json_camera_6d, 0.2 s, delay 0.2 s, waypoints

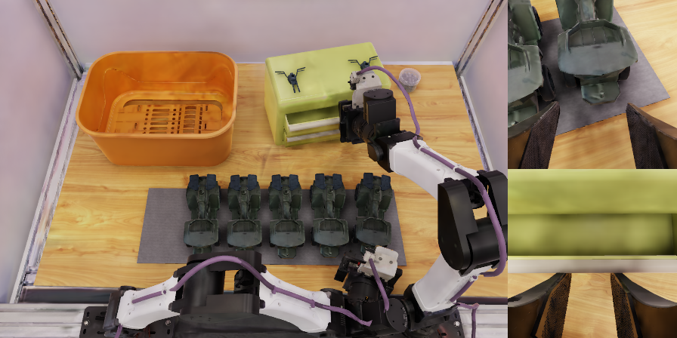R 237 -109 1049, -16 -42 89, 98 -16 10, 37. L 247 198 936, 32 -68 66, 94 29 -16, 64. Camera 969, -1 -51 -86
{"right": {"position": [0.237, -0.109, 1.049], "rotation": [-0.104, -0.894, -0.437, 0.982, -0.162, 0.097], "gripper": 0.037}, "left": {"position": [0.247, 0.198, 0.936], "rotation": [0.077, -0.675, -0.733, 0.944, 0.286, -0.164], "gripper": 0.064}}

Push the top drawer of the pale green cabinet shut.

{"right": {"position": [0.233, -0.142, 1.052], "rotation": [-0.117, -0.862, -0.494, 0.980, -0.181, 0.084], "gripper": 0.036}, "left": {"position": [0.249, 0.198, 0.937], "rotation": [0.076, -0.672, -0.737, 0.943, 0.289, -0.165], "gripper": 0.065}}
